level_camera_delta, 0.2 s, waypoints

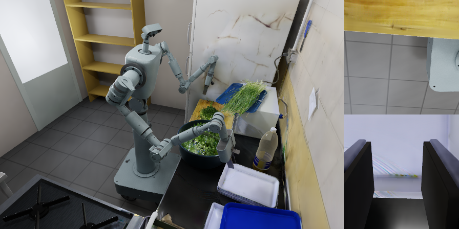R 316 837 758, 33 94 -7, -46 10 -88, 25. L 296 870 1651, -17 98 3, -25 -1 -97, 88. Base. Head -17 49. Camera 1045, 0 56 83, 100 0 0

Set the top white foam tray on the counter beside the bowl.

R506531460509498501499 L500500500500500500500 B500500500
